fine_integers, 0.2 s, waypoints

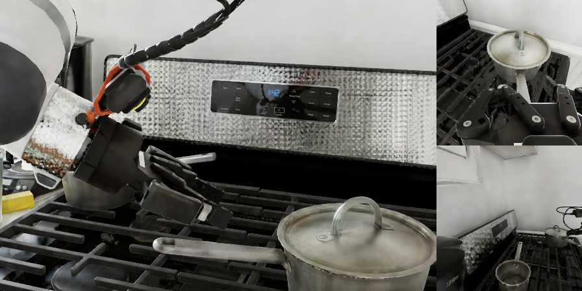R 485 -313 185, 62 -61 -49, -71 -71 0, 57. Camera 35 -647 432, 77 57 -29, 60 -80 0
48533,-31348,18516,22418,-9284,13087,5715

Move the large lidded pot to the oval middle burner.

51074,-33756,15524,22413,-9367,12904,5681
